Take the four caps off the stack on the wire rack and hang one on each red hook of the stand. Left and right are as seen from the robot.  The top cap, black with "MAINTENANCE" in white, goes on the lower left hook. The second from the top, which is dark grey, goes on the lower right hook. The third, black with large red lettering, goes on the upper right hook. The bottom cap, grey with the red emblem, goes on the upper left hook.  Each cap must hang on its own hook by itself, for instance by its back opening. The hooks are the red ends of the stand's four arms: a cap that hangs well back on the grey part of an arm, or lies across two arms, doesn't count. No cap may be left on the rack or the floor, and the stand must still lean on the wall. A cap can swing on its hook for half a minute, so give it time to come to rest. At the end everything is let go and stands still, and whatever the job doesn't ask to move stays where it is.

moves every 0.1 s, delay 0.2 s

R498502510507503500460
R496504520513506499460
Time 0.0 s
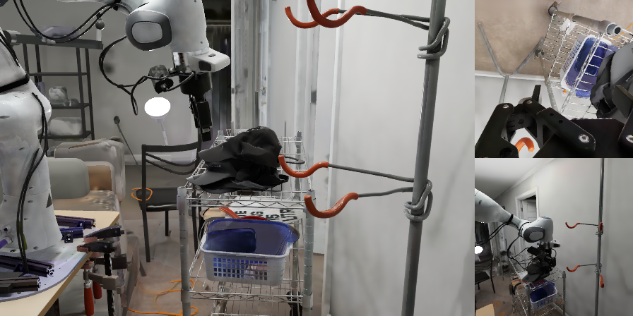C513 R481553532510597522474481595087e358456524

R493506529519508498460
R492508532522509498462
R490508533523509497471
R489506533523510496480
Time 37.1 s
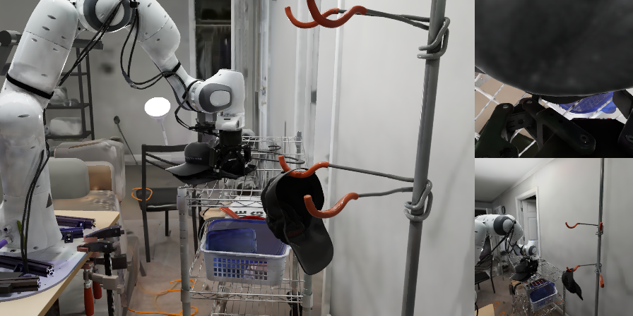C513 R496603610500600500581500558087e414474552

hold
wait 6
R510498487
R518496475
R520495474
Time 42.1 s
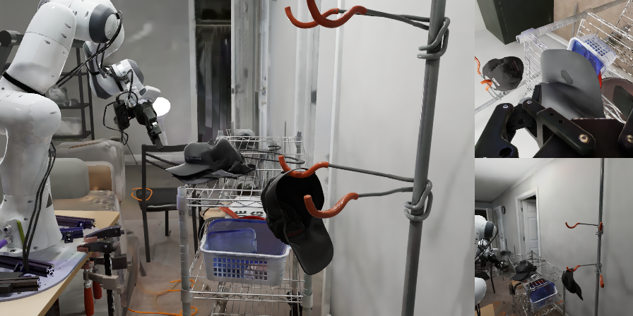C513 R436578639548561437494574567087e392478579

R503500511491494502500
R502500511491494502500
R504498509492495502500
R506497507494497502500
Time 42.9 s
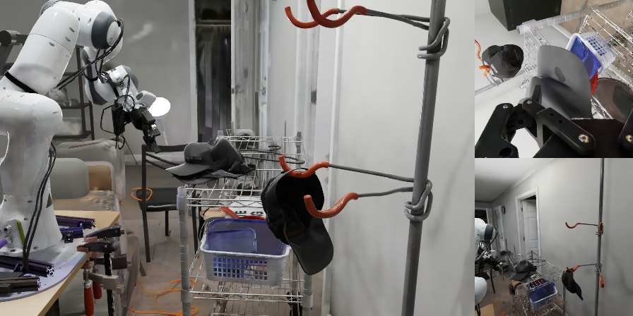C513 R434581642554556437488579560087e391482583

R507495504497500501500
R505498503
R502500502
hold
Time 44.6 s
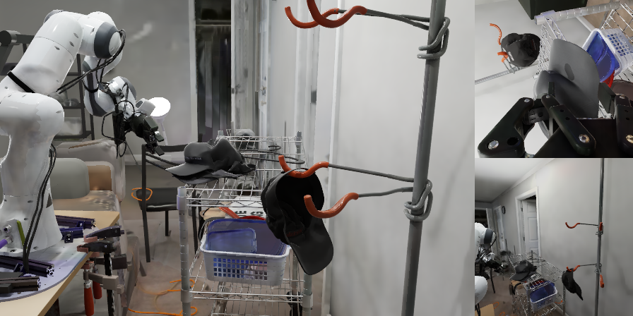C513 R436583639562538431492591542055e390489590

R500528485480493488500
R501527485480493488500
R502527485480493488500
R507521484485495491500
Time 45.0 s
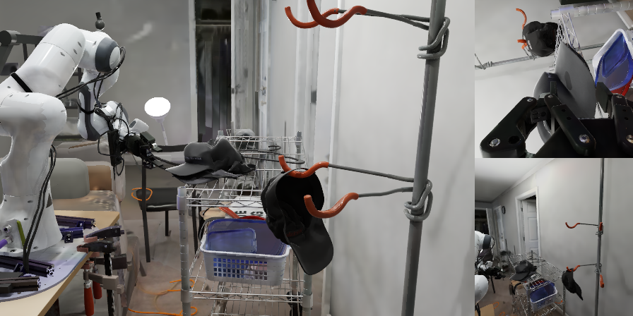C513 R436591634571514431500598520052e387499598

R511515484490497494500
R514508485494499497500
R512503489
R510500489
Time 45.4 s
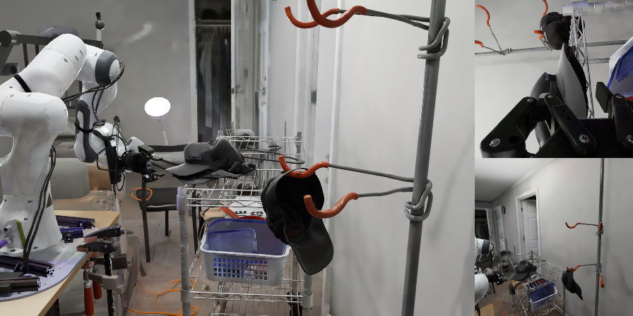C513 R437597630575496434509599504052e385508603

R508500489
R508501488
R509500488
R509500487
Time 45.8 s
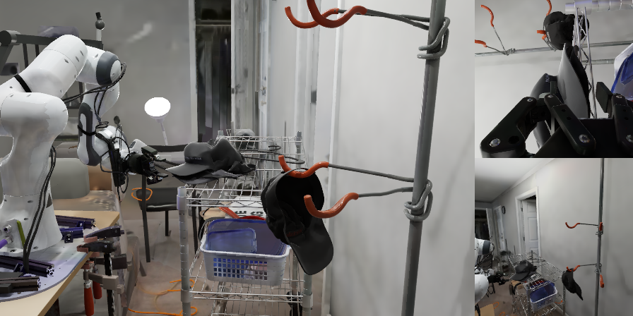C513 R440597628574493433511599503052e386509603

R509500487
R508500488501498503500
R506500490502498503500
R504501492502498503500
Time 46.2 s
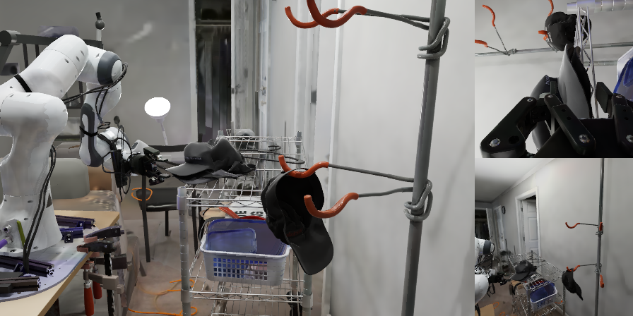C513 R443597626574492433512599501052e387509602

R503502493502498503500
R502503494502498503500
R502504495503498503500
R502504495503498503500
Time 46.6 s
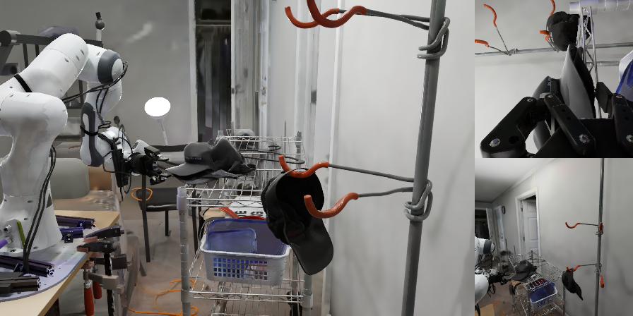C513 R443596625574491433513599501052e388508602

R502504495503499503500
R501502496502499502500
R500502497
R499502499
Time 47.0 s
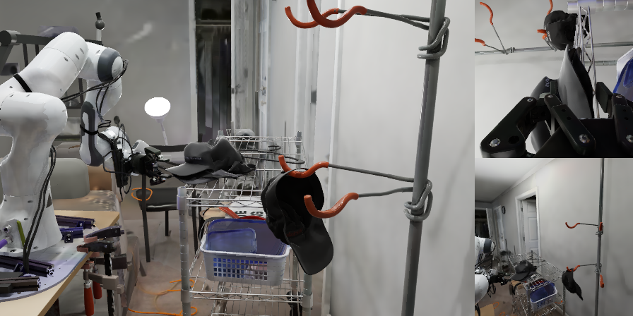C513 R444597624575493434510599502052e388506601

R498502500
R499502501
hold
hold
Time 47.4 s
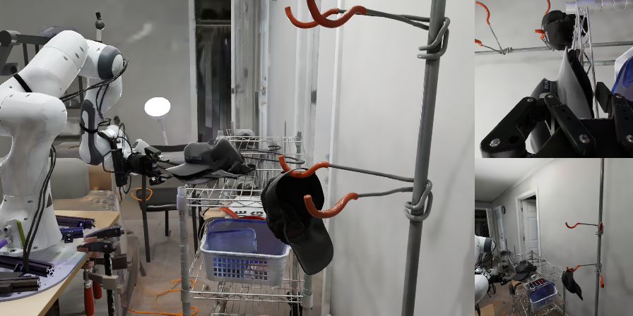C513 R444597623575495434509600503052e389505600

hold
R502503500500501500460
R504505499500502500460
R504505499500501500460
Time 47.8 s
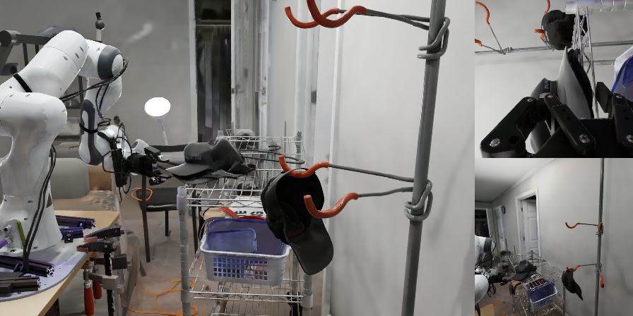C513 R444597623575495435510600503050e389505600

R503505499500501500460
R502504500500501500469
R501503500500501499478
R501493500499501499486
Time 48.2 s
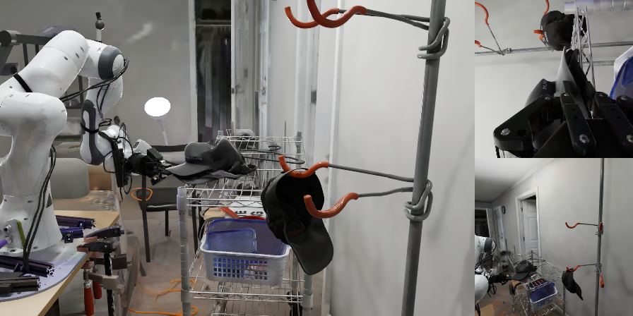C513 R445597623575495434509600503017e389505600

R501483500499501499487
R502465499499501500487
R503449498
R505432495499500501489
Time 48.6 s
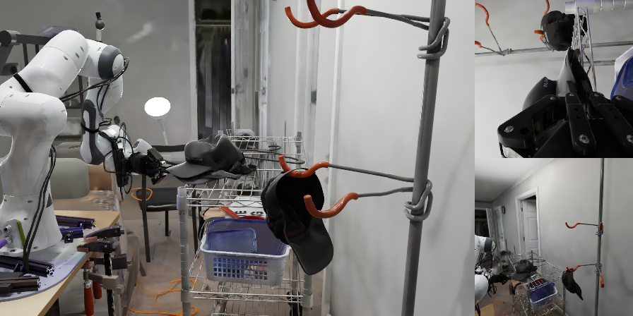C513 R445596623575495434510599504011e389504600

R505419493498500502491
R505412490498500502492
R504408488497500502493
R501431489497500501494
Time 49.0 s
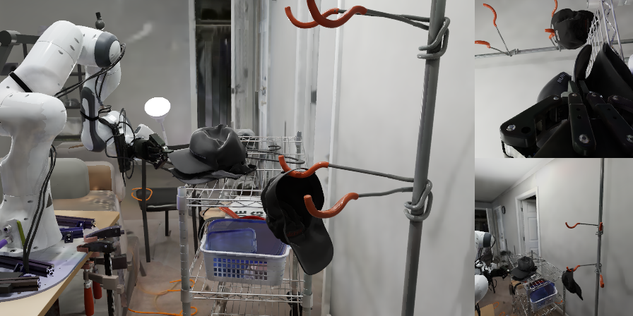C513 R447580623574496433511599506006e388494594

R499455490496499501494
R497477492496499500495
R497491494495500500495
R498495497495500500495
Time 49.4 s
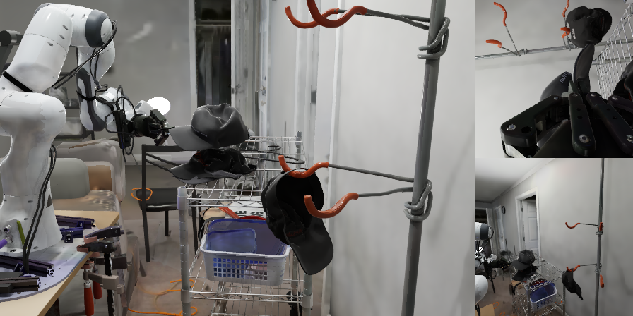C513 R448562622574497433510599507005e385482586

R498495499496500500495
R499494500497500500495
R498494501
R498495501
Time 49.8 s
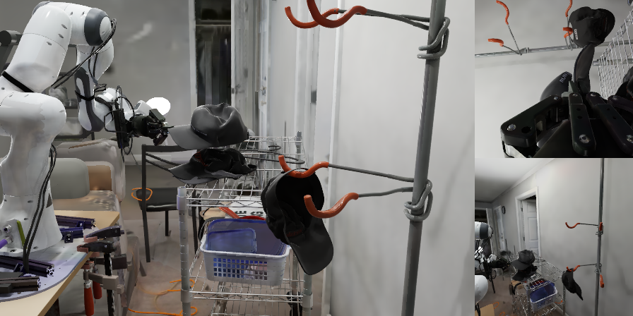C513 R448562620575496434510599505005e385481585

R499496501
R499498501
hold
hold
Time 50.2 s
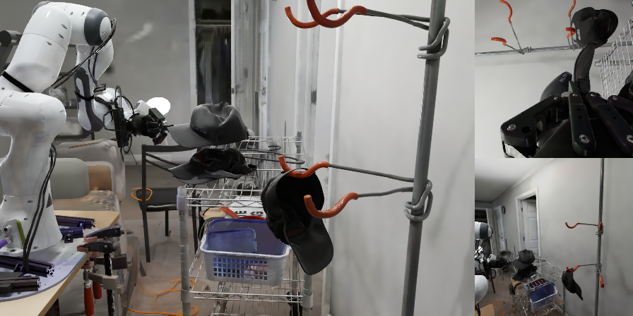C513 R448561620575494434510599503005e385481585

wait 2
R502500486503501499495
R504501471506501499495
R506503456509501498495
R505505457509500498495
R504508452511500499495
R503509448512500499495
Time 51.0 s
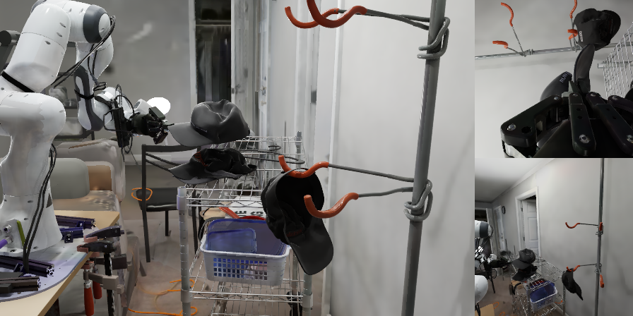C513 R449559616575494434512599504005e385478582

R503511443514500499495
R501510452512500500495
R501509450513501500495
R501509449514501499495
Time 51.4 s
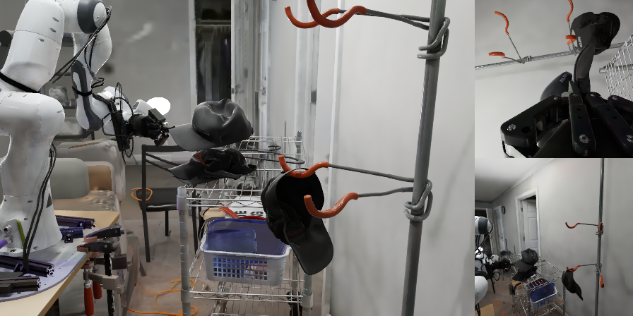C513 R451560604575496434515598511005e385473575

R502510444515501499495
R501510453513501500495
R501510451512501499495
R502509450513501498495
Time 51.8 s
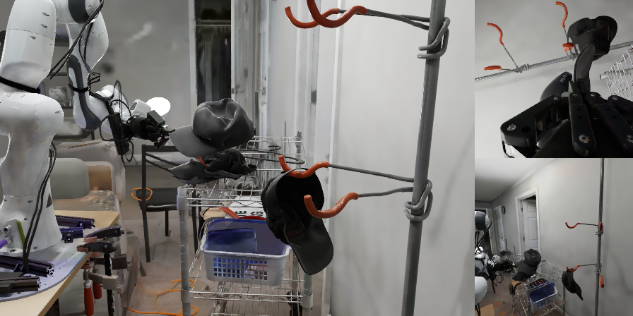C513 R453560592575500434517597519005e383467567

R503510446513501497495
R503509456511501498495
R504508456511500497495
R506508456510500496495
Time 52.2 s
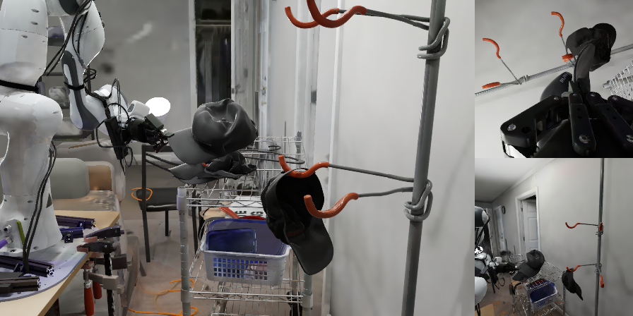C513 R454562580574503433519595525005e381463560

R507509451511500496495
R506509459509500497495
R507509458509500496495
R507508456509500495495
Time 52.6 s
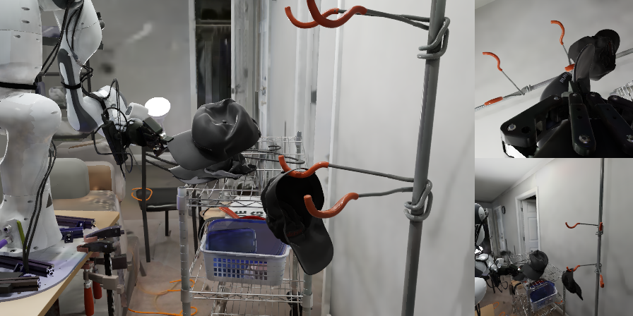C513 R455562568573504432523593530005e379461554

R508510452509501494495
R506509460508501495495
R506510459507501495495
R506510458507502494495
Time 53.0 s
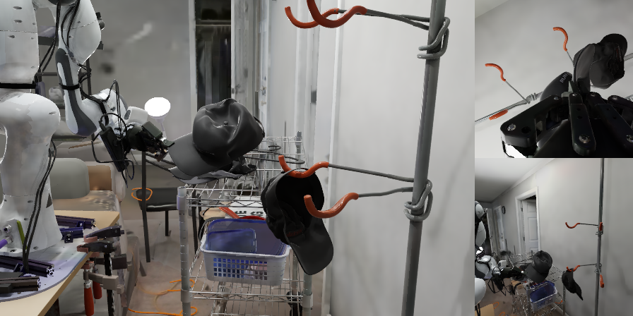C513 R458563556573502431528590533005e378459550

R508511452507502493495
R506511461506502495495
R506511459505502494495
R506512458505503493495
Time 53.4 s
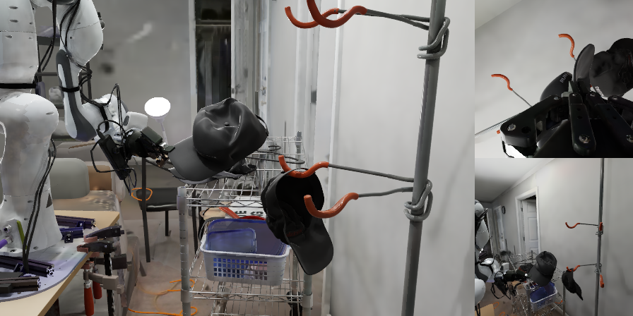C513 R460564544571499430534588533005e379459547

R508513453505503492495
R506512461504503493495
R507513459503504492495
R507513458502504491495
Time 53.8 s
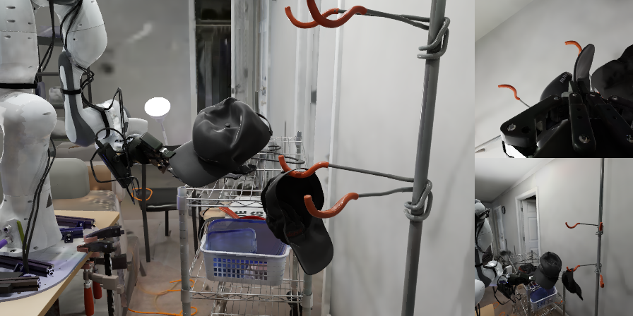C513 R462565533570495428540585534005e382459547

R509513453501505490495
R507511460500504492495
R507512459500504491495
R508511458500504490495
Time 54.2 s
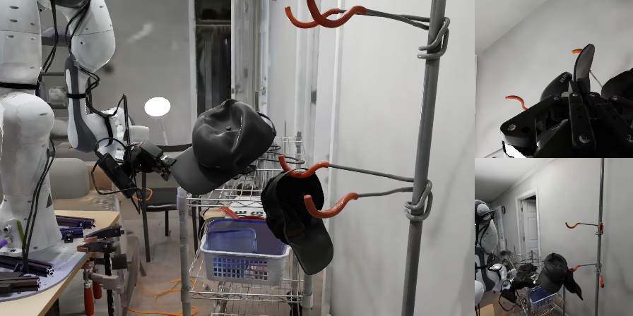C513 R464567521566491426547582532005e387460547

R510512453500505489495
R509511461500504491495
R511513460500504490495
R512515459500504489495
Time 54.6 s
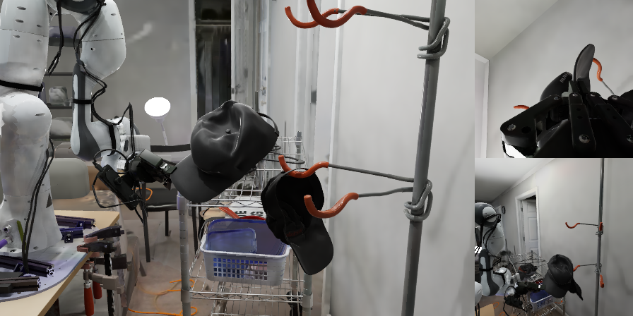C513 R466569510563486423554579530005e395463549

R513517454500505488495
R511515462500504490495
R513519461500504490495
R514521461500504490495
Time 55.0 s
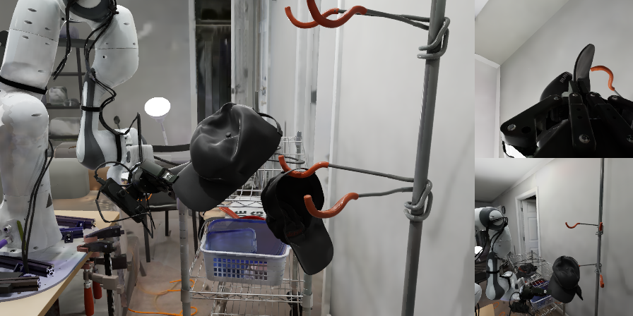C513 R469572499558481421562574527005e404468551

R516523457500504489495
R513520464500503490495
R514524463500503490495
R515527463501503489495
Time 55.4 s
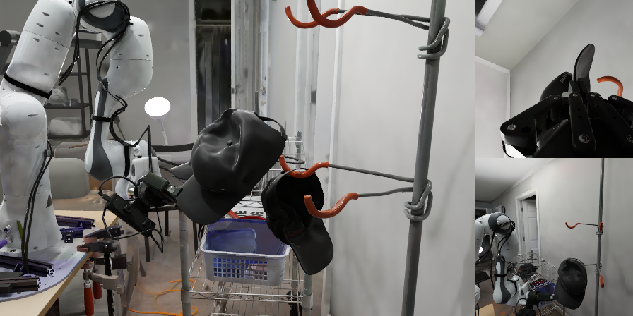C513 R472576489553477419568569525005e414475552

R518531460501503488495
R515527467501502490495
R516531467501502491495
R517535468502502491495
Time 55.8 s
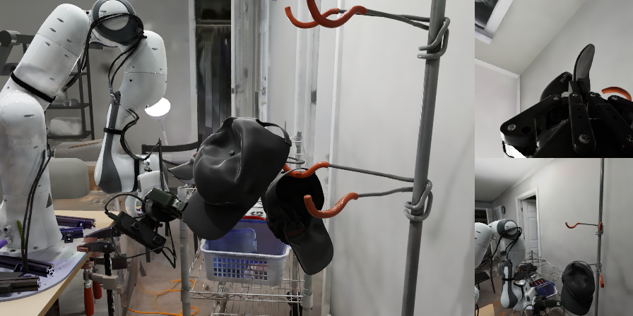C513 R476581480548473417574563523005e424483553

R519540467503502490495
R515535472503501491495
R516539470504501491495
R516542469505501491495e528543484
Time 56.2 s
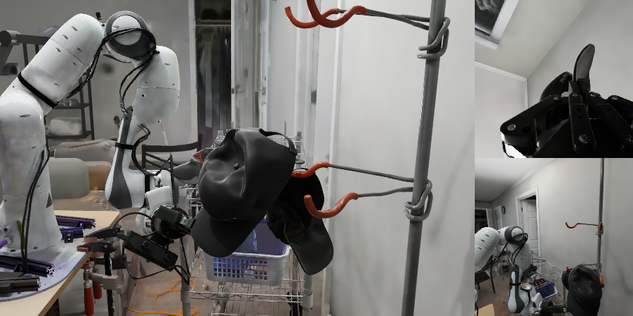C513 R481588473545470416579557521005e432493552

R518544468505502491495e527543480
R515540472505502492495
R512538474505502493495
R510535478505501493495
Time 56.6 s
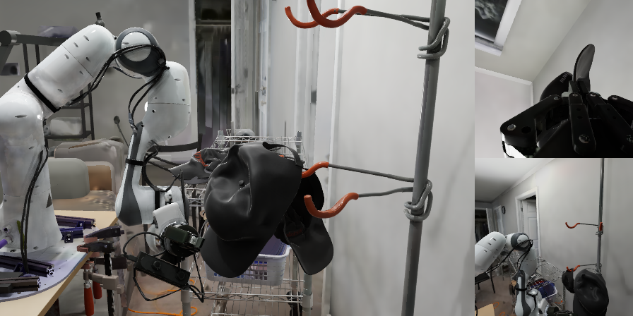C513 R486596467541468415583551521005e438502549

R509533481505501494495
R507530484505500495495
R505528485505500495495e511521481
R503525486504500496495e509517480
